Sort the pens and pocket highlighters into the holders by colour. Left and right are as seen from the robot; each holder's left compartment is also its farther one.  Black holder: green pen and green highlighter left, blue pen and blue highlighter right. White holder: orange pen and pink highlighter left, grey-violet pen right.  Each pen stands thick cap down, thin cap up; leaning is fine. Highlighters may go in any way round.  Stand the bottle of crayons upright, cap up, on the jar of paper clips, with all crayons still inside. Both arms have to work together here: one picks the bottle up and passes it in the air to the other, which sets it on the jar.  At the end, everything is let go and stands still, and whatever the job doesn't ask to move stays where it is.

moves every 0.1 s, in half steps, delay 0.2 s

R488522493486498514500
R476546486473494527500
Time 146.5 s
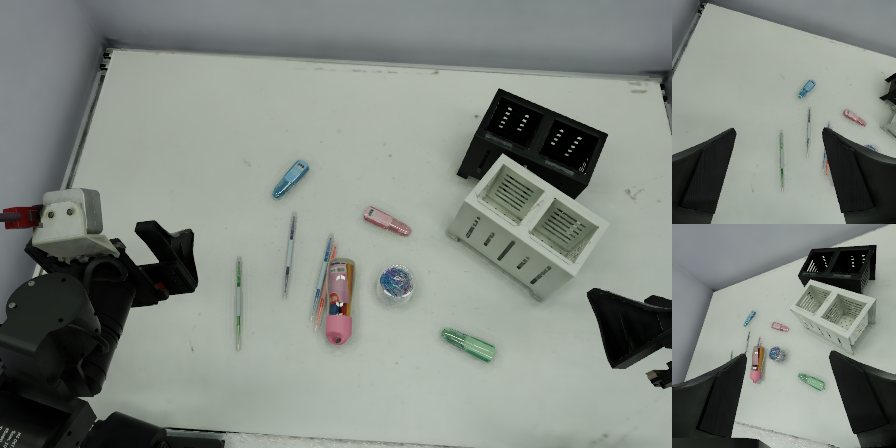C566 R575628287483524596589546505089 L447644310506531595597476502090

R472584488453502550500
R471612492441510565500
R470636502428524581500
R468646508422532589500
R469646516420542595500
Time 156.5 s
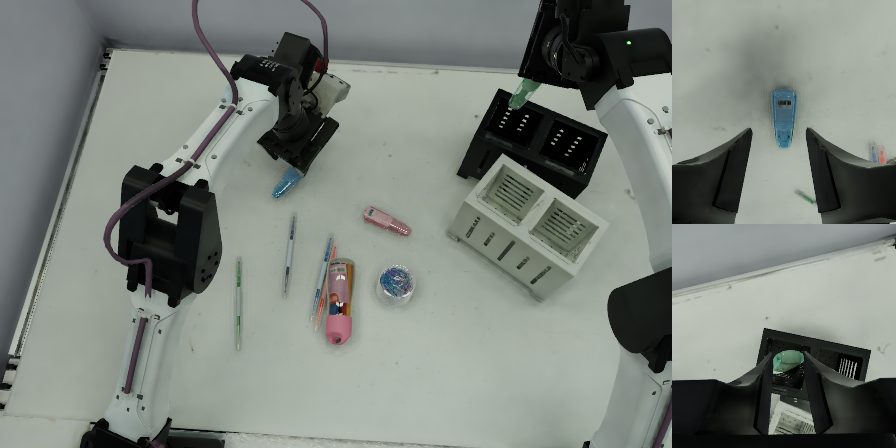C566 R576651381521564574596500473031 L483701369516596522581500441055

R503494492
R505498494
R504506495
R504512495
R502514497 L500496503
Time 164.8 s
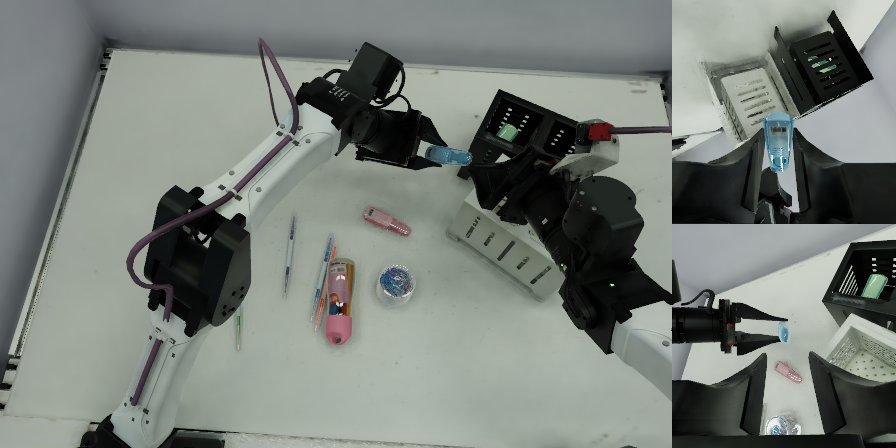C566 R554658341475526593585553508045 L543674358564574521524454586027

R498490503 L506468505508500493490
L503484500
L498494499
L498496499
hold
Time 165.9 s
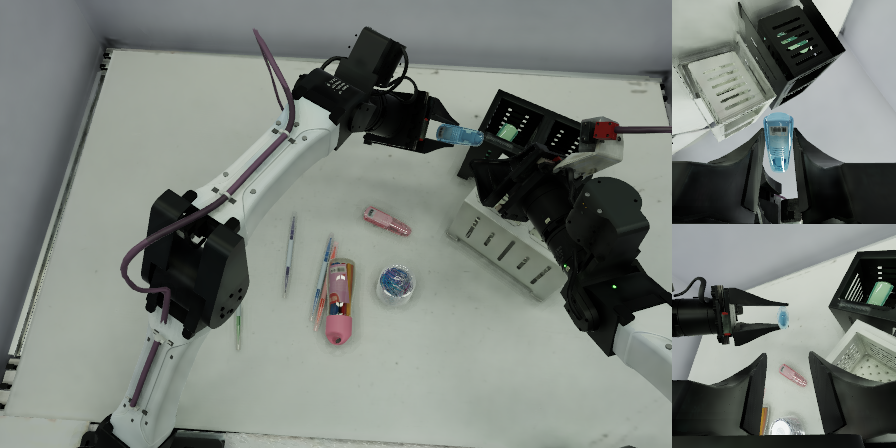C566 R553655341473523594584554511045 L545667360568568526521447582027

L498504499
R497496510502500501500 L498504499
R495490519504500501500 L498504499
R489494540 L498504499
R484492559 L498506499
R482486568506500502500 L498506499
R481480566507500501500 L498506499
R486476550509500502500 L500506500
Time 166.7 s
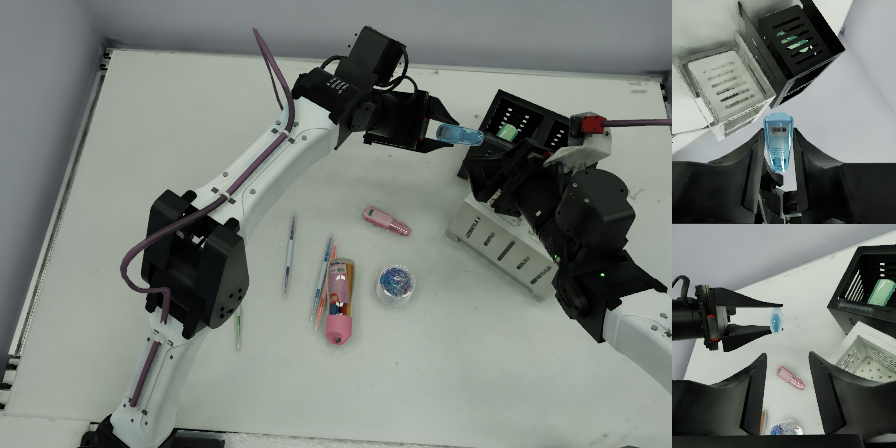C566 R552660347473526593584553509045 L545667360568568526521447582027

R490474538509500502500 L500506500
R493474525507500501500 L500504500
R495472516507500501500 L500504500
R496470515507500501500 L500504500
R497474510506500502500 L500504500
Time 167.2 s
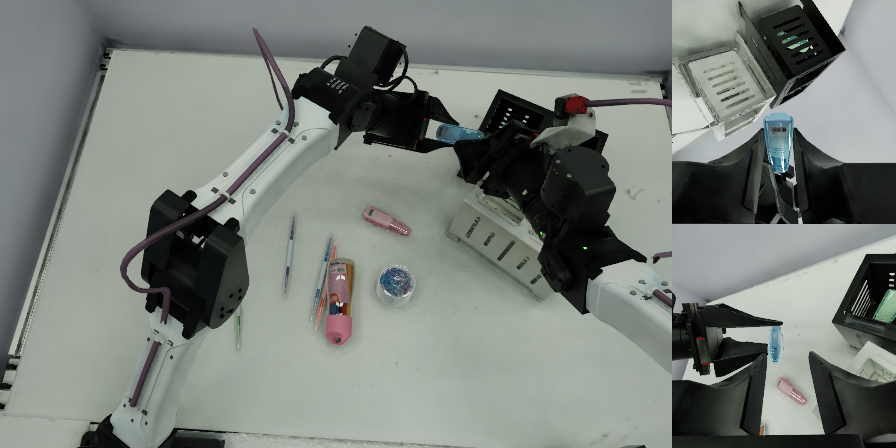C566 R550661353473526593584553509045 L545667360568568526521448582027

R497476510506500502500
R497476510506500502500
R497478510504500501460
R498486506503500500460
R499496504501500498467
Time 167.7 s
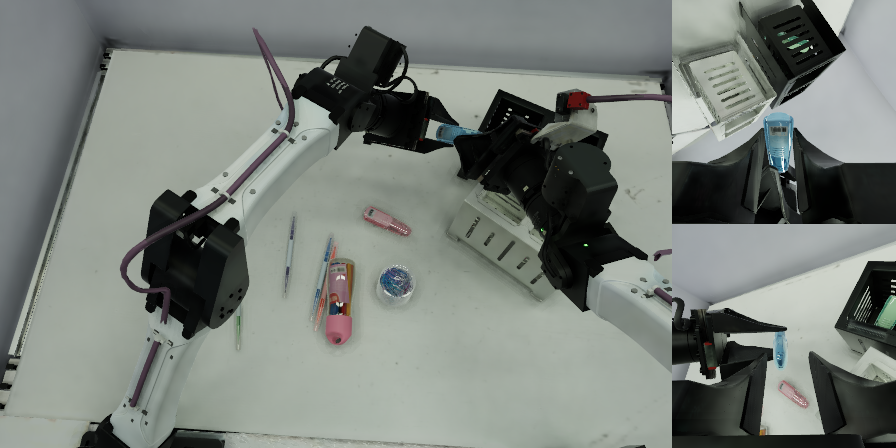C566 R550658354473524593584554510033 L545667360568568526521447582027

R503504502500502500488
R503502502500502500488 L500504500
R502502501500502500488
R502502501
R502502501
R503502502
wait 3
L500502500498500499526
L500502500498500499526
L500502500498500499524
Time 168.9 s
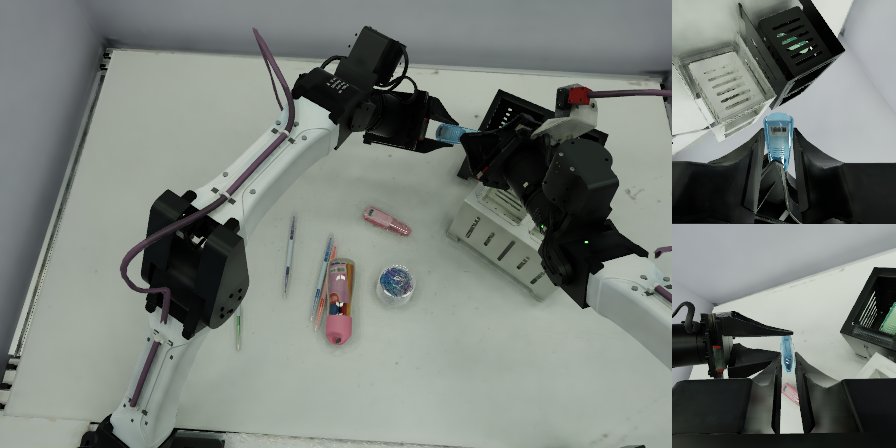C566 R549657354472523593583554512013 L545667360568568526521447582027

hold
R495494496 L499504502
R495494496 L499504502
R495494496 L499504502
R495496496 L492502497499500502500
R495496496 L486498492499502502500
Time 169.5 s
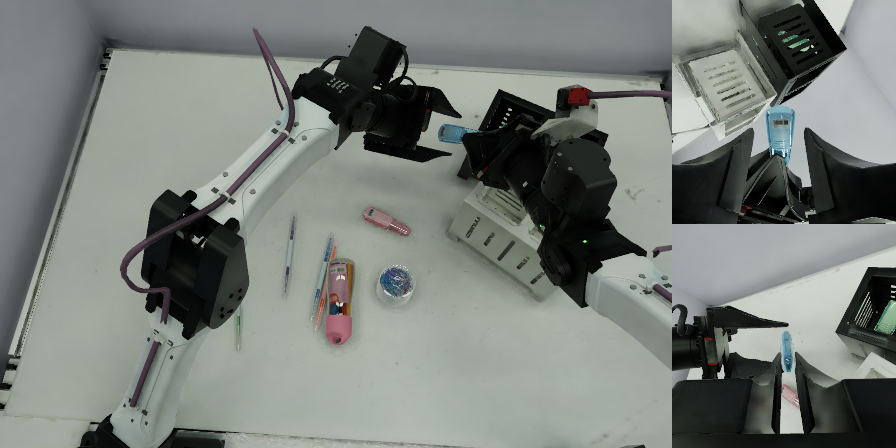C566 R550658354474523594584554510013 L545667360569568525521448583052

R501504496497500498490 L472486483502508504500
R505512494494502495490 L459470478508514506500
R511534483485504490490 L445468472524530511500
R513554474476504486490 L436478465535546517500
R525550469466504481490 L432518467547568527500
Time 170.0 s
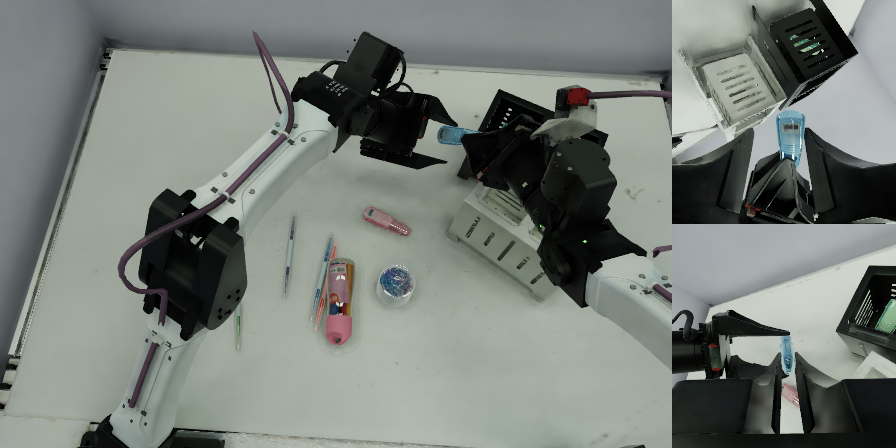C566 R550659354474525593584553509013 L542668357568570523527447580052

R534538463462504477490 L432556469557582535500
R556494471463506473490 L435582469563596540500
R577454477465508470490 L440594473565606541500
R606438482460514466490 L444598474564614538500
R624448478453518460490 L448598479563616537500
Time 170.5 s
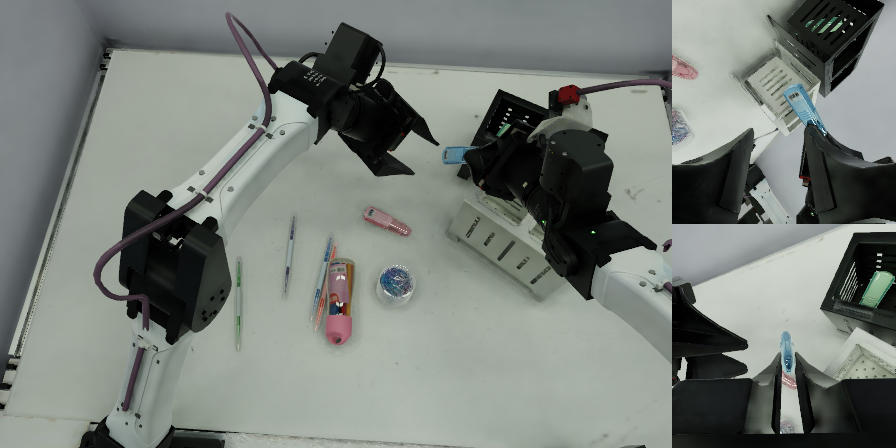C566 R554660352478543588589546499013 L532672351565574517565434538052

R637482468439518454490 L450584483564620532500
R642520462424518450490 L454568487565622528500
R641562466413516452490 L462554493567624522500
R640584468408514452490 L465554493565626521500
R619584472417508460490 L472554490565628518500
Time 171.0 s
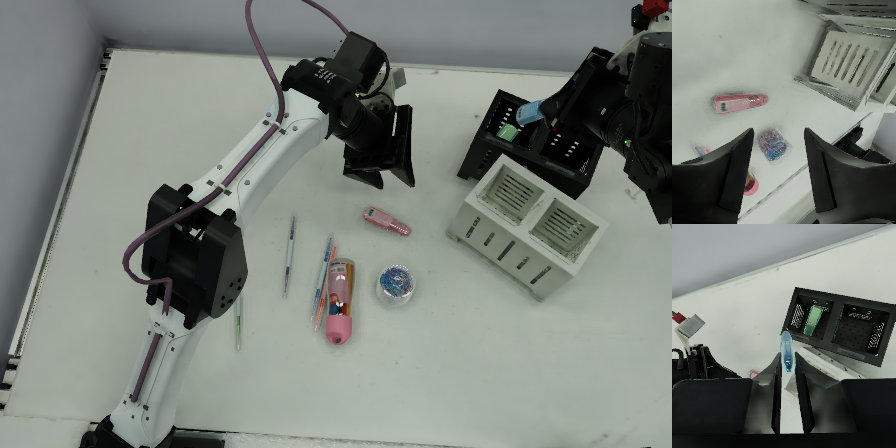C566 R576641357499560580594527480013 L525684350558581505576447462052

R603572477429504467490 L479556491563630517500
R571554477447500476490 L483554489561632513500
R549536483464498484490 L484554495561630510500
R530526481475498490490 L482552494555624508500
R521518483483498492490 L480556487551620507500
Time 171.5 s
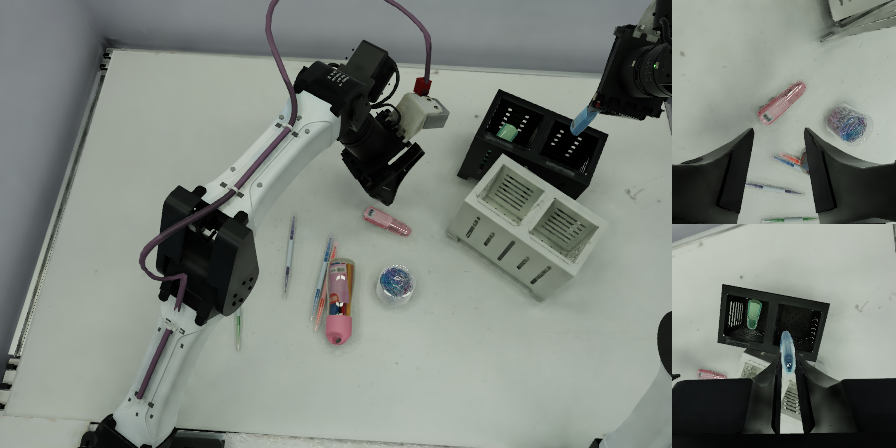C566 R593648362514580558596505471013 L522689349553585496527479406052

R516518482487500494490 L479552481538602507500
R515522481487500494490 L482538478532588505500
R515522481487500494490 L490512487526564500500
R515522481487500494490 L491500488517546501500
R515522481487500494490 L498488493513528500500
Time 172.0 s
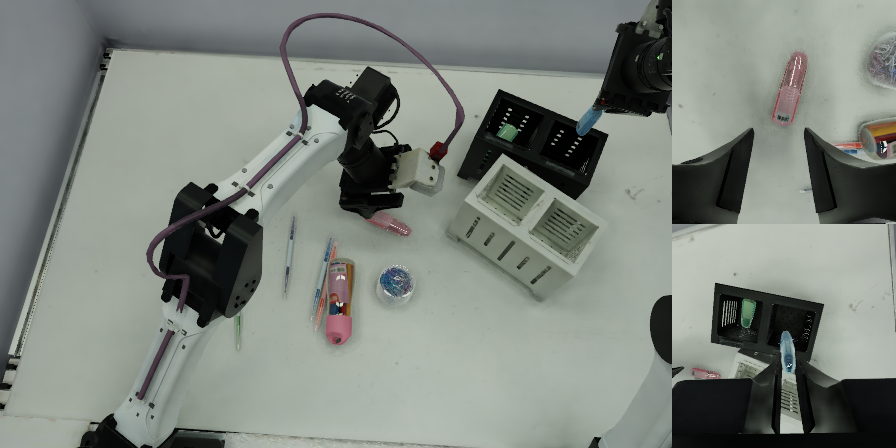C566 R593648362514581557596503472013 L519700347545588485470499405052

R514522483488500496490 L501480496508518499500
R514520486488500496490 L499480494506510499500
R511518489491500495490 L498482493503506500500
R506516492492500497490 L498482493
R502510497 L496484492
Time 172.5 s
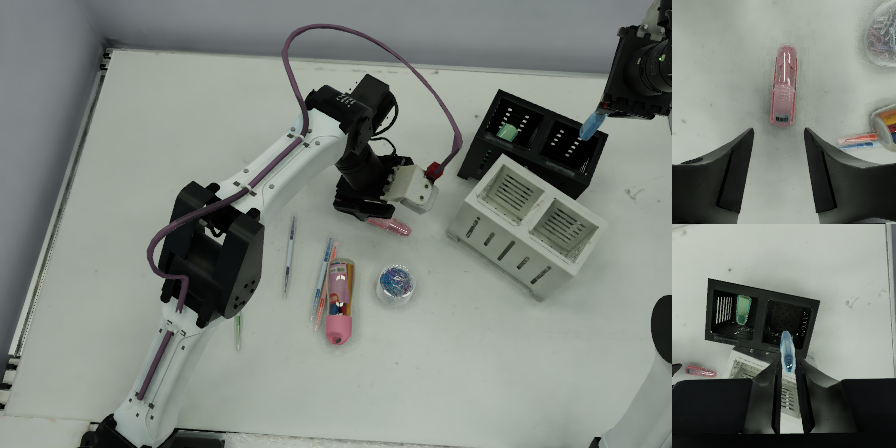C566 R595649360515583554596501472013 L519701347544588485460504409052

R498506499 L497492490
R497504500 L495500491
R497504500 L496506492
R497504500 L497506495
R497504500 L497504498
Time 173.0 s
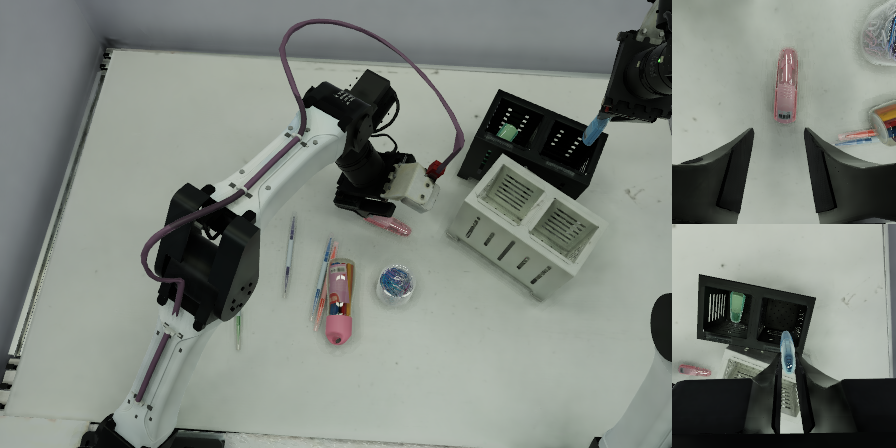C566 R596650359516583553596499472013 L519698347545588485458506409052

L497504500
L499504502
hold
hold
hold
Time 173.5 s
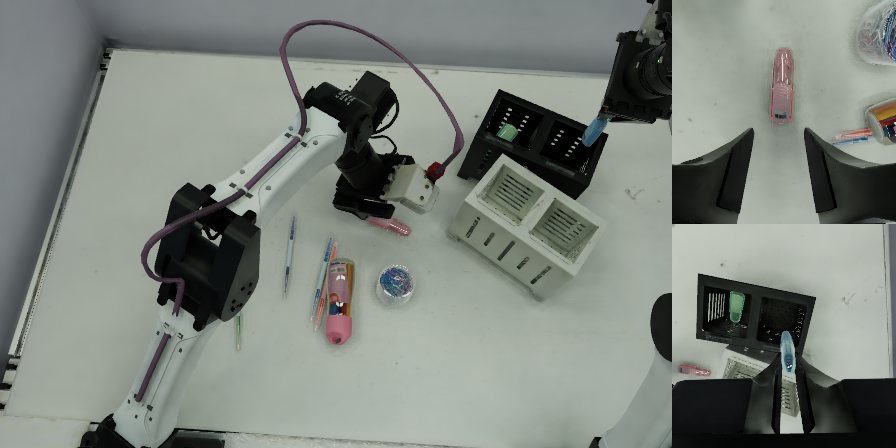C566 R596650359516583553596499472013 L519698346544588485458505409051

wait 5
R500500528514502501490 L502508501
R502498555526502500490 L503514500499502502500
R501534557523502500490 L507532495496502505500
R500548551523504500490 L509548492493504505500
R499572537516504500490 L513560490492504507500
R498570529514504501490 L516568490491506508500
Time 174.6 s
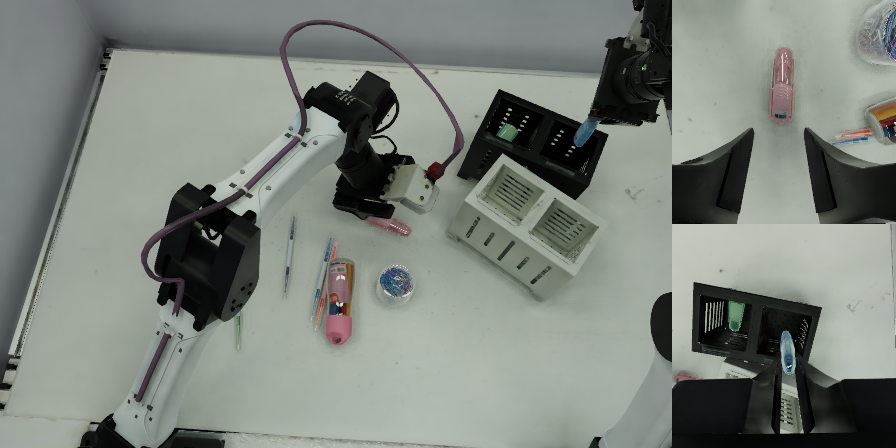C566 R596662364516583553596499472013 L519699346544588484458505409051

R499542530517504501490 L515556494493504505500
R498524534520504501490 L513538500
R498512529517504501490 L510520503
R497516523512504501490 L509514505
R496514512507502501490 L508514503
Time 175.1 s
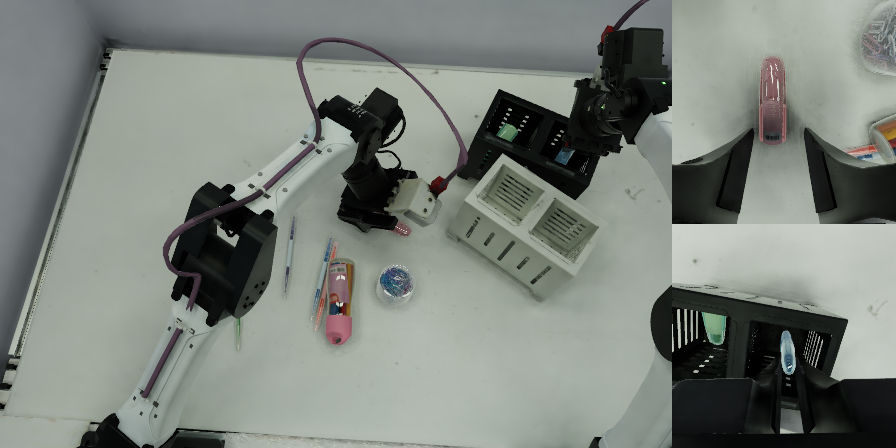C566 R596680365517584551596499471013 L520707344541589480456499410051

R495512506503502500490 L508514503
R496508502 L508514503
R496502502 L508514503
R495498503502502501514 L508514503
R493494505502502501512 L506512505
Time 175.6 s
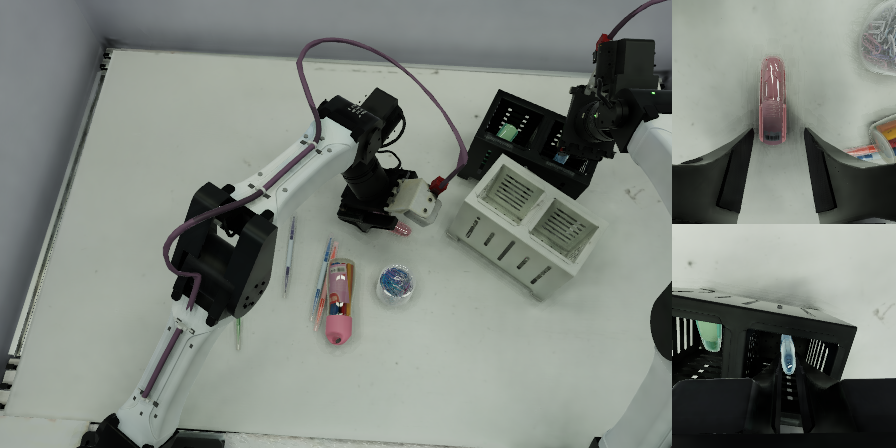C566 R596683365517584551596498471013 L520707344540589480456499410051

R495492506504502501511 L506504505
R495492506 L505496507
R495490506 L502496504
R495492506
R495492506 L502498501500502500460
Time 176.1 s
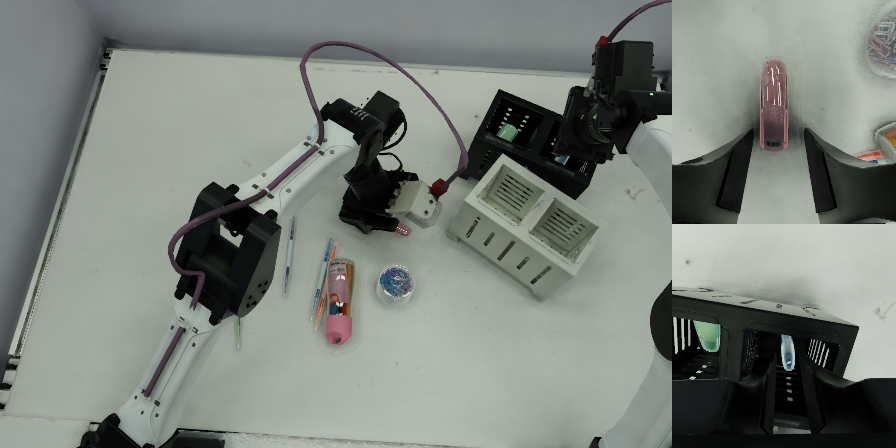C566 R596684365517584551595499470024 L521709344540589480456499410051

R496492505 L500500500499502502460
R496492505 L498500499499502502460
R498492503 L495502493498500503475
R500494503 L493502492498500503475
R502494501 L493502492498500503475
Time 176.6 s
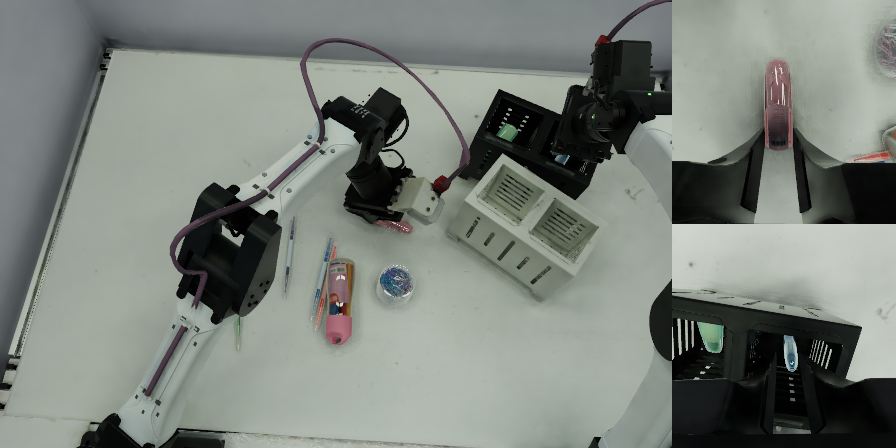C566 R595684365517584552595499470024 L522708346542589481456501410027

R502494501 L493502492
R502494501 L493502492
R502494501 L495502493
R502494501 L497502495
R500494500 L497502495
R502494501 L497502495
R502494501 L497500495
R500496500 L498500496
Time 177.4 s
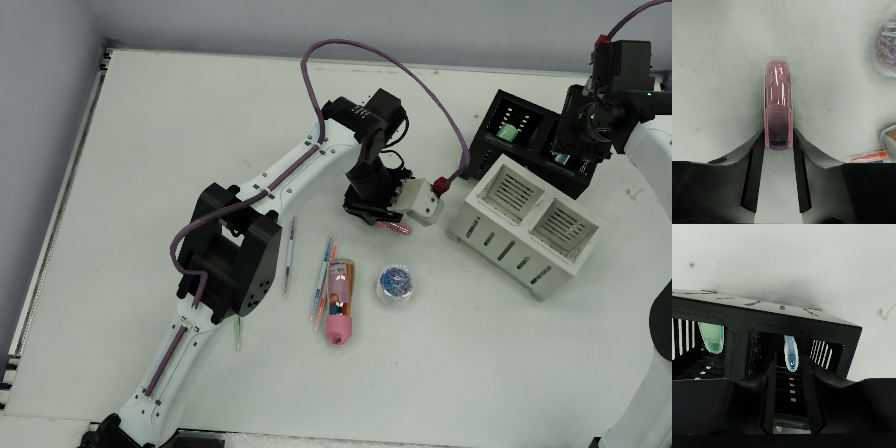C566 R595684365517584552595499470024 L522708346541589481456501410027

R500496500 L498502496
R500494500 L498500496
R500496500 L498502496
R500496500 L497500498
R502496501
R500496500
R500496500
R500496500
R501494483492498501500 L497492495
R501494463484498500500 L497484495498500499490
R495468461486498504500 L503452500501494488490
R491444463488496509500 L511422509506490477490
R476396491511492521500 L535364533515480446490
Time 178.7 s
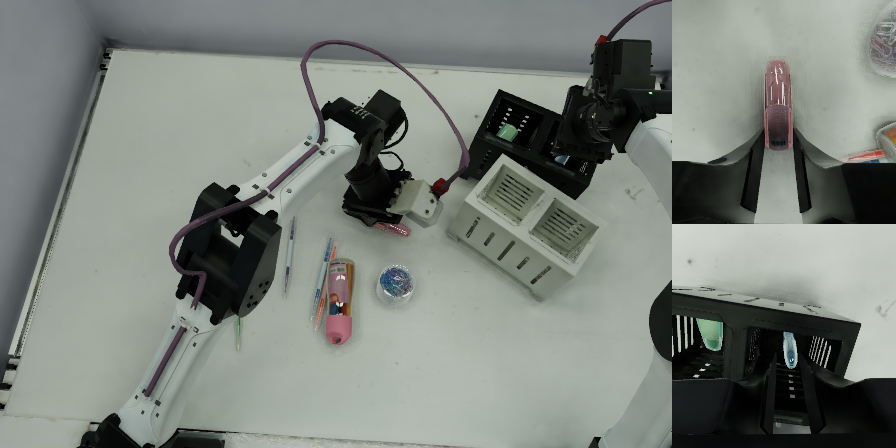C566 R595683363517586549595498470024 L521708344540589479456499410027

R463360514532488533500 L566308565524470415490
R447348493547484550500 L577276576529466395490
R440346470557480563500 L575266582530464391490
R426378429555478572500 L573294565525474400490
R413412403552472577500 L576320550521482409490
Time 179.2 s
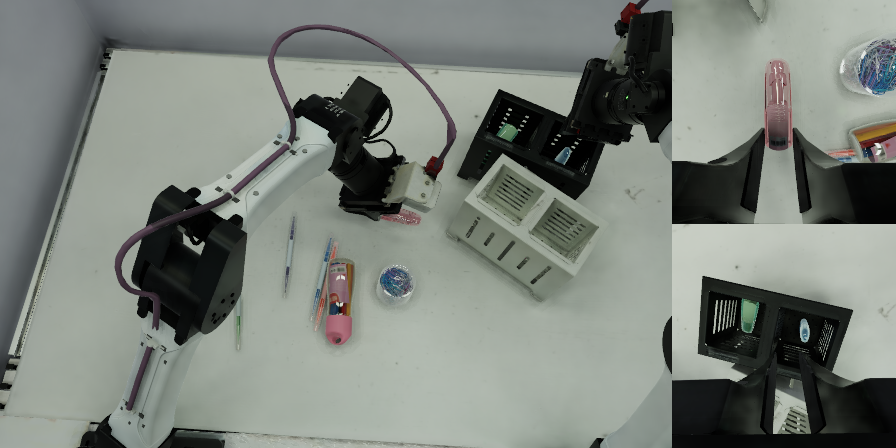C566 R590659362500576565595519477024 L524688344566575490472512405027

R391448406544468573508 L583352537518490422490
R380466420541464568508 L582370529516494434490
R372484442533466559520 L577384522517498447490
R371498454524468550515 L575392511516502457490
R377512469515472540511 L562402503514504466490
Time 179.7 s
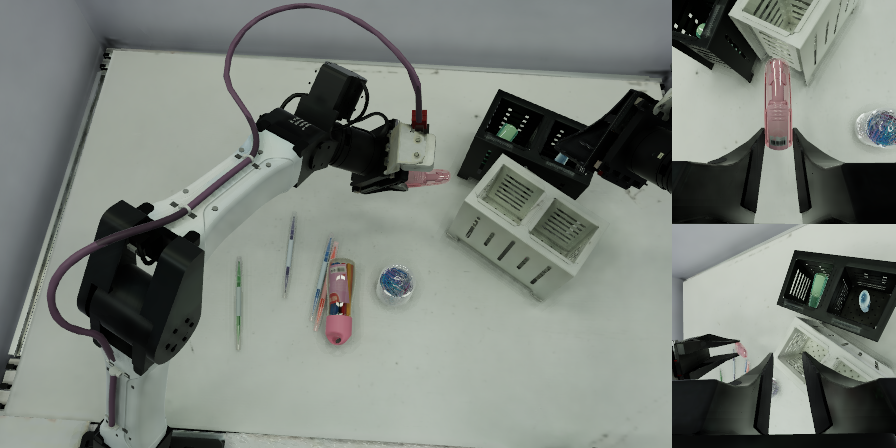C566 R575647341467549581582557498035 L533674347587550501490519402027

R391520477508476532500 L547416502514504473490
R424528483499484524500 L529426508514504476490
R447534483492488517500 L521432512515502478490
R470528486491492511500 L517432514516502480490
R480524490494494508500 L517432514516504480490
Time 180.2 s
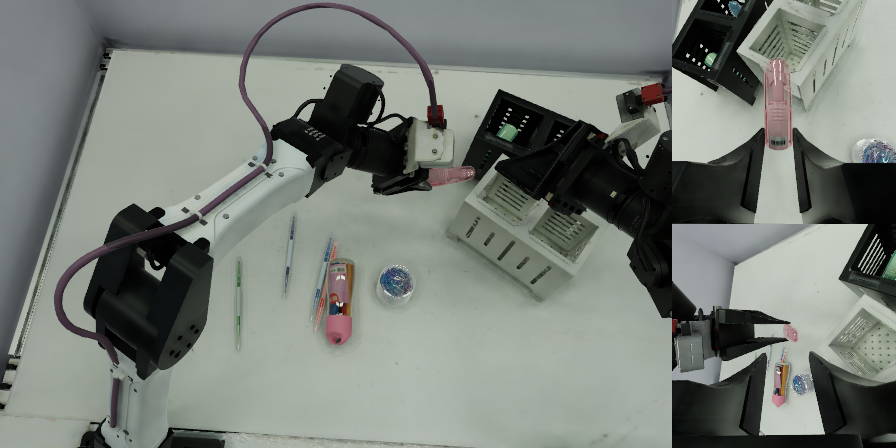C566 R557649336450538578571570511045 L539671345589545500491518402027

R486524492495494506500 L518430516519504479490
R488524493495494506500 L518428516519504479490
R488522493495494503500 L518430516519504479490
R488522493495494503500 L516432515518504481490
R491520493495494503500 L513438516516502482490
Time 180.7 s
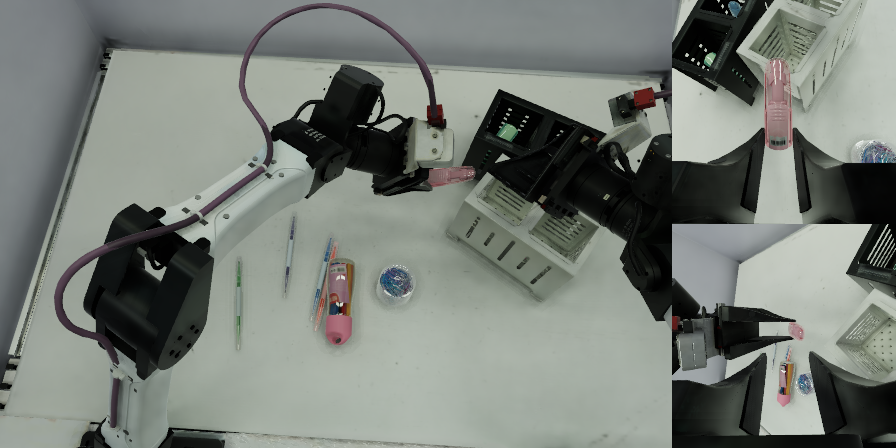C566 R556649335449538578569571511045 L540671345590544500491518402027

R491516495495494503500 L510452513513502487490
R496510499 L507470513509500492490
R499508502 L503486512505500497490
R500508503 L500496510
R503506502 L499504507
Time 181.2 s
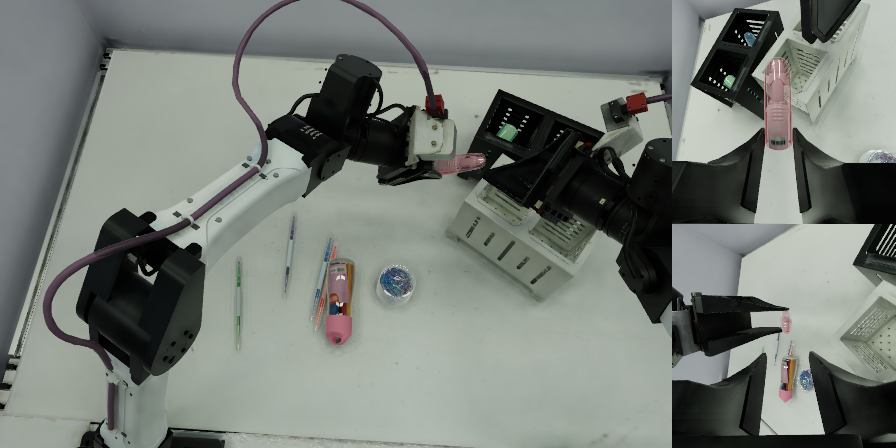C566 R555651334446538575568573512045 L542662346593536501491525404027

R503504502 L496510505
L498512503
L498512503
L499512502
L499512502
L499512502
L500514500
L500512500
R499494514504504498500 L500512500
R496490528510508497500 L499512502
R487494543510508497500 L499512502
R473494553510506497500 L499512502
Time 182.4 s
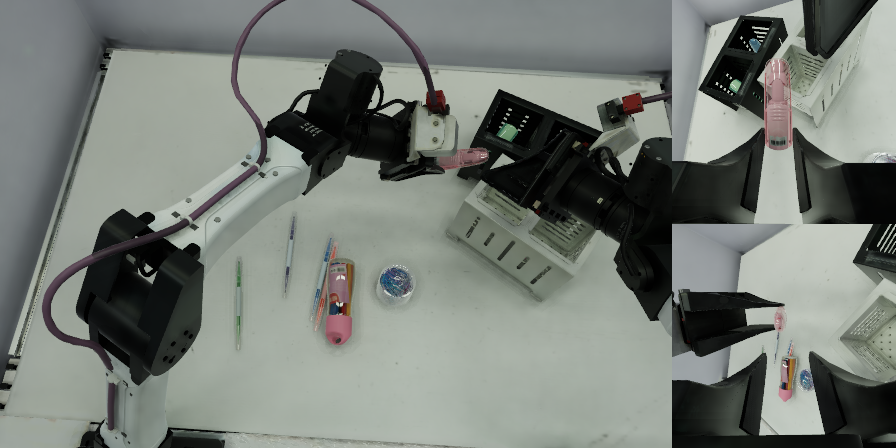C566 R555653335447539575568573511045 L542661346593536501491526404027

R465496554507504498500 L499510502
R465490554506502499500 L499504502
R474476543507502501500
R480470532509502502500
R487466520509502502500
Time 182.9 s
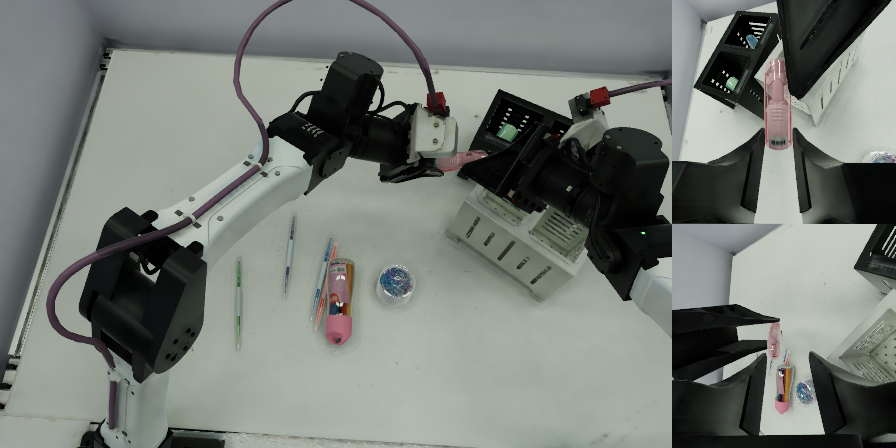C566 R549659342447542574569572509045 L542663346593537500490525404027

R490466515510500500500
R493466515510500500500
R495466516510502500500
R496468515508502499500
R496468515508502499500
R496472512507500501460
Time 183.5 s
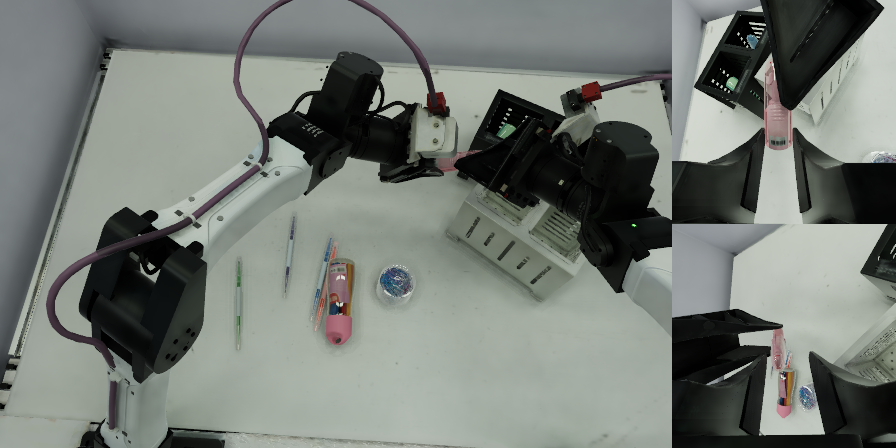C566 R548658343447541574568572509045 L542663346593537500491525404027

R496486505504500501460
R499498502500500500466
R498498499500500500488
R498498499500500500488
R497498498500500500488
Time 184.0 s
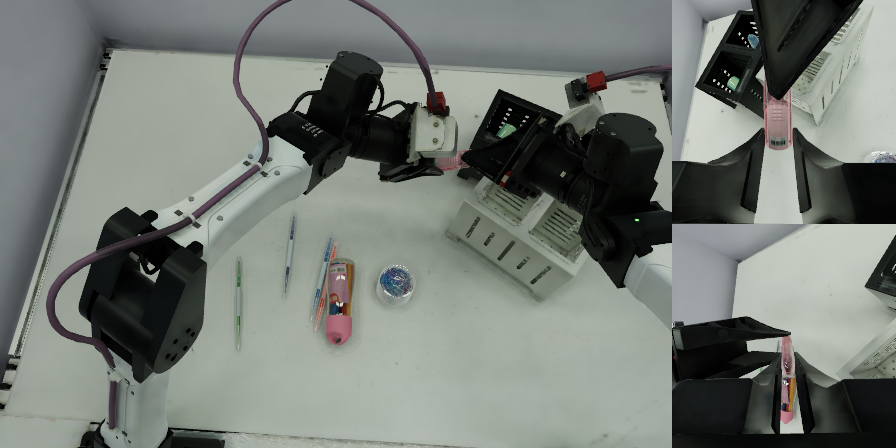C566 R548655345448539576569572510013 L542663347593537501491525404027

hold
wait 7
L500500497500500500525
L500500497500500500525
L500500497500500500524
hold
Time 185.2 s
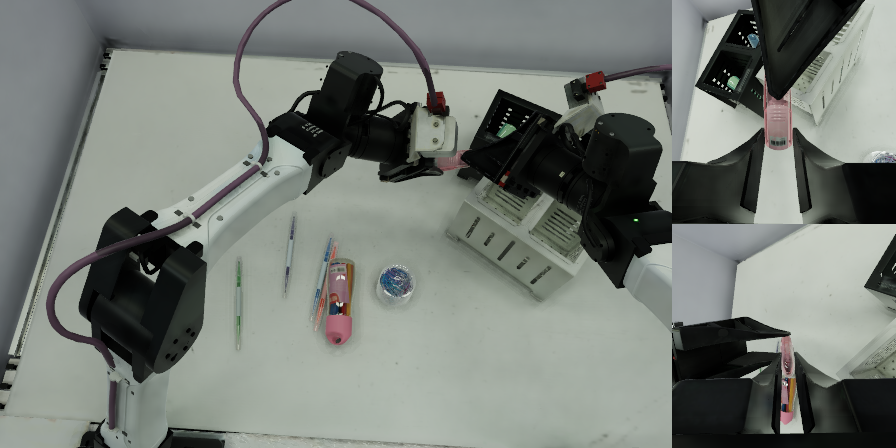C566 R547655345448539576569572511013 L542663347593537501491525404049

R506498502
R506498502
R506498502
R506498502 L488502493497502500500
R504498501 L474500487493504502500
R507510498497498498490 L447492496493494505500
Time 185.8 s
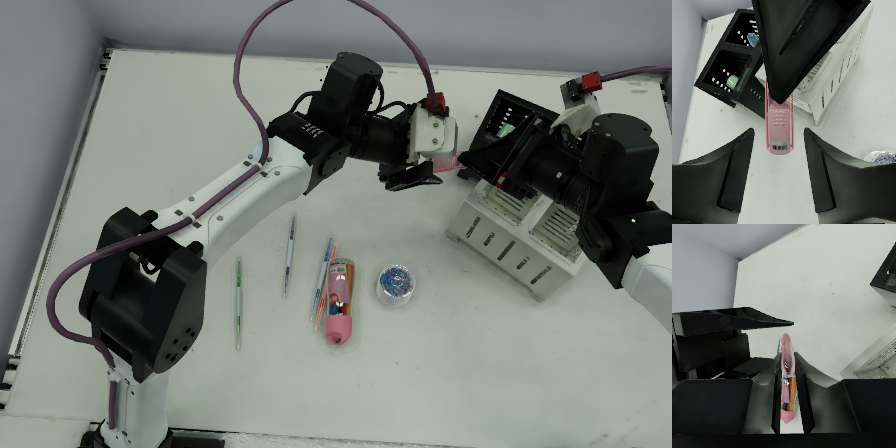C566 R547655344447539576569572511013 L542663346593537501491525404051

R511520496492496494490 L418476507495486506500
R524536499484494485490 L381460508495464509500
R537552501479494475490 L359450508497448513500
R548550504475490460490 L340456483489428517500
R554552502471488446490 L331462466481414518500
